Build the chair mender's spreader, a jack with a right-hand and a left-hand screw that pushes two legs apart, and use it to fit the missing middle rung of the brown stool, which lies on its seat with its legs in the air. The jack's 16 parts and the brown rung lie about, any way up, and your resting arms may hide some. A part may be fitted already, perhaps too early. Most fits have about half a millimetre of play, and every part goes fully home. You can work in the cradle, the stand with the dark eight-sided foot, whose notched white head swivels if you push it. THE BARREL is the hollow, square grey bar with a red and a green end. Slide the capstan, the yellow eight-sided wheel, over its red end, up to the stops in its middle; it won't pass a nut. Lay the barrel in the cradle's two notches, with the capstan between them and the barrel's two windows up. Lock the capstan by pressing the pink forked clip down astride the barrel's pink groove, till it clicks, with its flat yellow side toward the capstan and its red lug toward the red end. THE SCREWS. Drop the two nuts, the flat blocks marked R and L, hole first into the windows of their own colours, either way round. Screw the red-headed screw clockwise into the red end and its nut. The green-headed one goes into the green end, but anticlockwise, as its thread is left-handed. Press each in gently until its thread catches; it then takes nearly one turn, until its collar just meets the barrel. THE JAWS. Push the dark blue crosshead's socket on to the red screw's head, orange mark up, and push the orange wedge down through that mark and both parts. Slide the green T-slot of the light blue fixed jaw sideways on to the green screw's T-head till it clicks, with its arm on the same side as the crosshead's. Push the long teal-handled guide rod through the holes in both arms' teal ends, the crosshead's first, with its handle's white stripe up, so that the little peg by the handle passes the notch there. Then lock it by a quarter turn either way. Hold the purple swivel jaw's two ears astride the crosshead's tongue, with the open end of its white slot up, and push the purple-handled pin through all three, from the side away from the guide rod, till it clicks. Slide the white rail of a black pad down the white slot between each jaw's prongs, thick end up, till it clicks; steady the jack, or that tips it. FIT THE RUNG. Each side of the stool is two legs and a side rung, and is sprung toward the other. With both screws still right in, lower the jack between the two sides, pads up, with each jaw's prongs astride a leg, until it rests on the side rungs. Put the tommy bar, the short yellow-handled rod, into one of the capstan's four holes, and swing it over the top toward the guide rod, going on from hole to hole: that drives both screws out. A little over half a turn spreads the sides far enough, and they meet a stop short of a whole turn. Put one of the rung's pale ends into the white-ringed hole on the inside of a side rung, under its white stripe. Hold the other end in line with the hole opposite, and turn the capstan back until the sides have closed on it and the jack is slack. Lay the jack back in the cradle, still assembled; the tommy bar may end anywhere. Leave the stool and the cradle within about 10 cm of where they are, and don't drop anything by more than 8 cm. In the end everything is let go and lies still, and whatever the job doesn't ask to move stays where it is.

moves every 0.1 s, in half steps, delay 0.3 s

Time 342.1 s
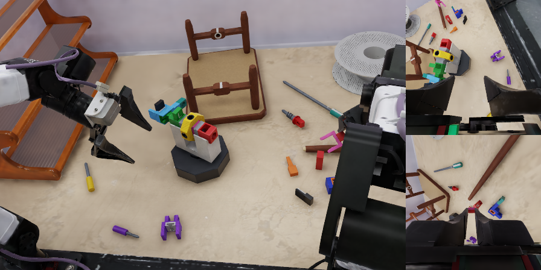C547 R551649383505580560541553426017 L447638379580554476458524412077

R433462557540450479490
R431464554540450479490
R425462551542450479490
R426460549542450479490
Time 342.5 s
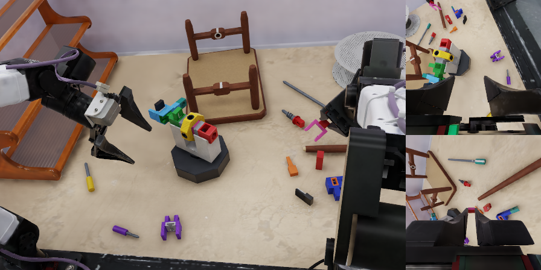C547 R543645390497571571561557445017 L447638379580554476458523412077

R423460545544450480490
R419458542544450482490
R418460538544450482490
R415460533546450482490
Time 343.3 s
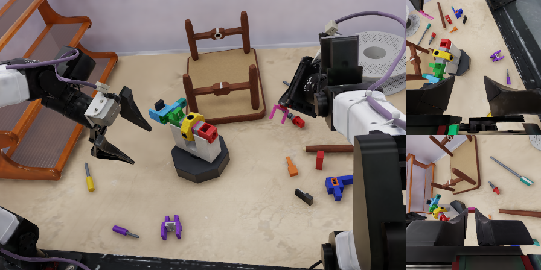C547 R522636400473549583585553497017 L447638379580554476458523412077

R407458509551454487490
R406458505551454487490
R406456501553454487490
R405456495553456489490
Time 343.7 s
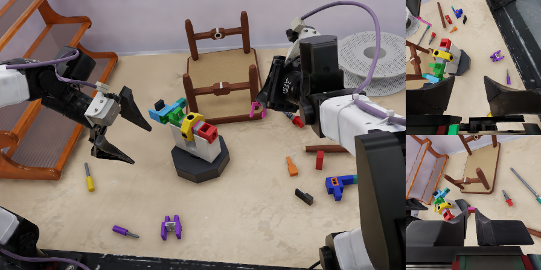C547 R510633401459538583587544523017 L447638379580554476458523412077

R405456487555456490490
R406456481556456492490
R413460478554460494490
R421464475552464495490
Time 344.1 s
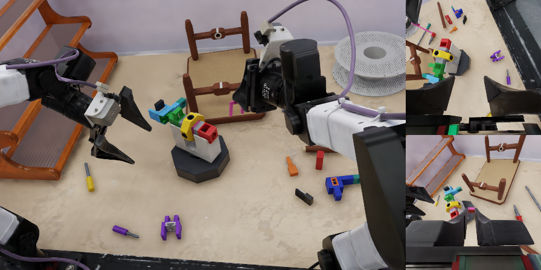C547 R497629401444526579582532548017 L447638379580554476458523412077

R433468476545470496490
R452472483537478499490
R462478483530482501490
R467488482526484503490
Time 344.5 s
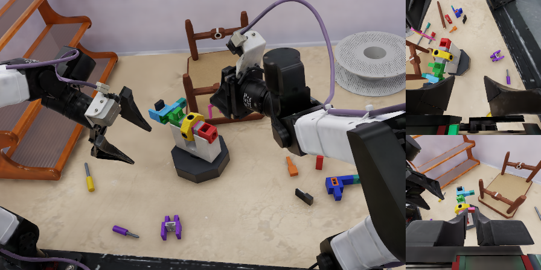C547 R485626398431514571573517567017 L447638379580555476458523412077

R467496478524484502490
R467496478522484502490
R471492480522484502490
R471490480522486502490
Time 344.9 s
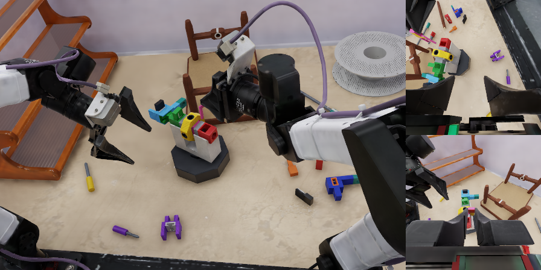C547 R481625396427508568568509573017 L447638379580555476458523412077

R471492480522486502490
R473494479520486504490
R479494484516488503490
R484490487513490504490
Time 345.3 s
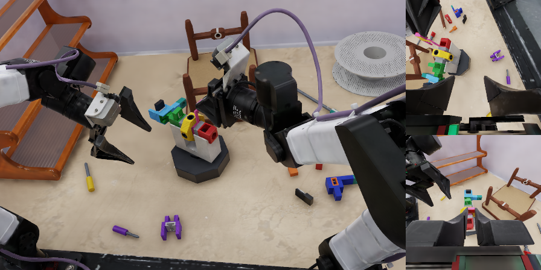C547 R478626394424505565565504576017 L447638379580555476458523412077

R486488487511492504490
R486490487511492504490
R488492488509494504490
R488494488510494502490
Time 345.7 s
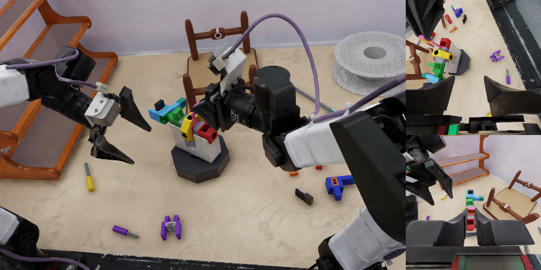C547 R477626393422503563563502578017 L447638379580555476458523412077

R490494490508494501490
R493492495506496501490
R496492499
R498496500
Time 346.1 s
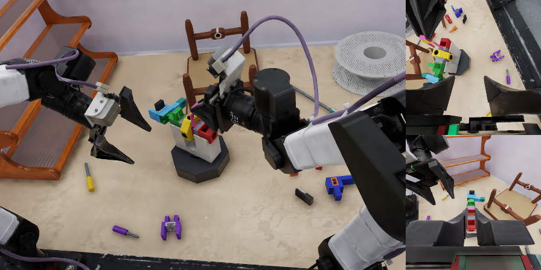C547 R476626392421501561561500579017 L447638379580555476458523412077

hold
hold
hold
hold
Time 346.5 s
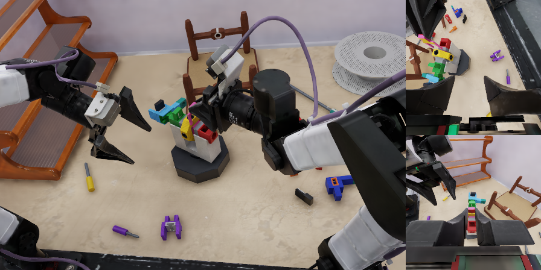C547 R475625392420499560560499580017 L447638379580555476458523412077

R499506504494502497490
R499512508491502496490
R499516508491502496490
R501514508494502497490
R501506508
R501498508
R501494508
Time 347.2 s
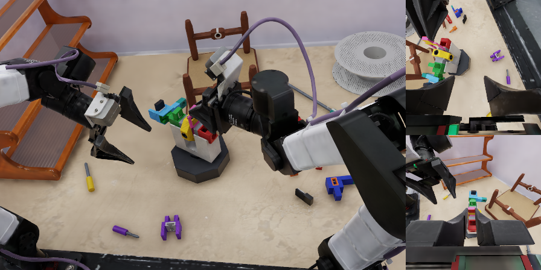C547 R475627392420502560560500580017 L447638379580555476458523412077

R501492508
R501492506
R501492506
R501492506
R501492506
R501492506
R501494504
hold
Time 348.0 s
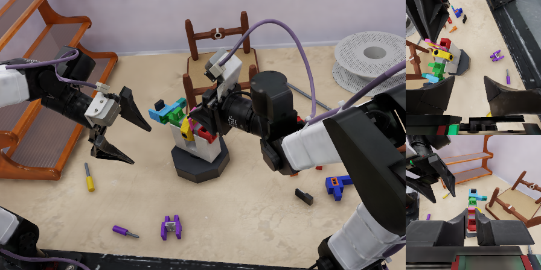C547 R475628392420503560560501580017 L447638379580555476458523412077

hold
hold
hold
hold
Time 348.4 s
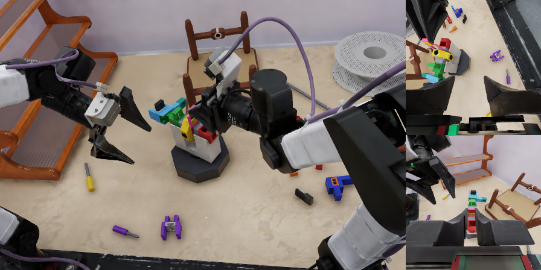C547 R474627392420502560560500580017 L447638379580555476458523412077

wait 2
R502500502
R502502502500502500490
R501504504
R501506504500504498490
R502506502
R500504502
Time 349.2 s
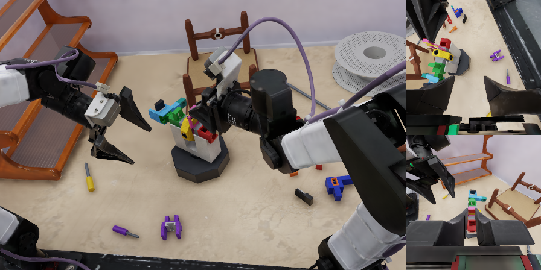C547 R475627392420503560560500580017 L447638379580555476458523412077

R498504500
R496506497
R496504497
R496504497
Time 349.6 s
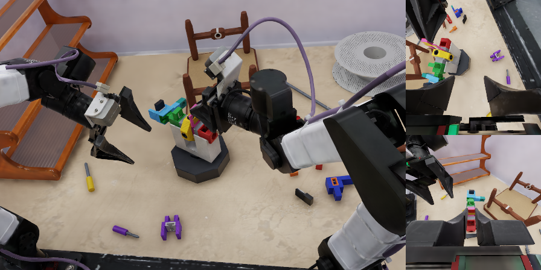C547 R475627393422503562562500578017 L447638379580555476458523412077

R496504497
R498504498
R498504498
hold
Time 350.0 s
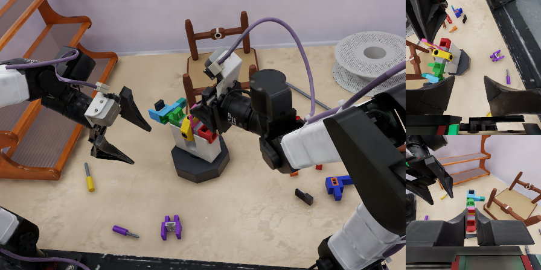C547 R475628393422503562562500578017 L447638379580555476458523412077

hold
hold
hold
hold
hold
R500502498
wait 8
R500504498
R500506498
R498506498
R500504500
R500506500
R500508502
R500510502
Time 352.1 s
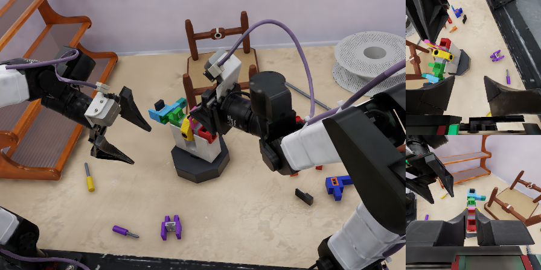C547 R475628393421503562562500579017 L447638379580555476458523412077

R500512502
R502512500
R502510500
R502506500
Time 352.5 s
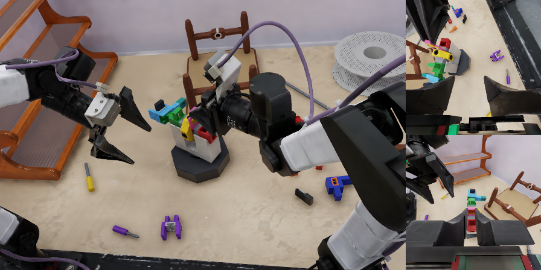C547 R474629393421502562562499579017 L447638379580555476458523412077

R502506500
R502506500
R502506500
R500506500
R502506500
R502506500
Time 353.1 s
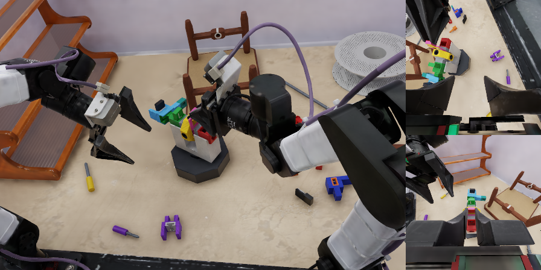C547 R474629393421502562562499579017 L447638379580555476458523412077

hold
hold
hold
hold
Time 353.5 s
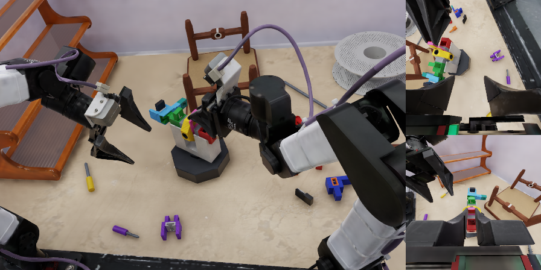C547 R475630393421503562562500579017 L447638379580555476458523412077

hold
hold
R498496500
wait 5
R500496502
R500496502
R500496502
R500496502
R500500502
R500502502
R504506503
R505508505
R504512503
R502514502
R502514500
R502518500
R504520499
R504524499
